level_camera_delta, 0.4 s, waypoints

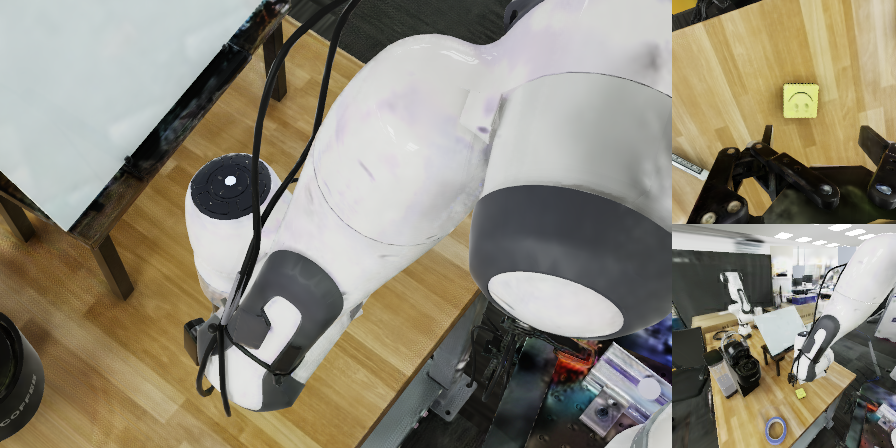R -95 1069 406, -2 100 -2, -82 -2 -58, 88. Camera 1173, 0 89 46, 100 0 0

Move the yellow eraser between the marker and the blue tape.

R510493497502501498500
